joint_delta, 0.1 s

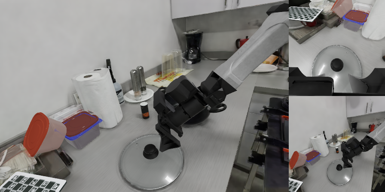R joints 36 113 66 8 0 0, 401 290 90, 63 45 -63, 58 -81 0, 74. Camera 174 592 466, 61 -65 -44, -77 -63 -13

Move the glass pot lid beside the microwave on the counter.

R499564554510500500500
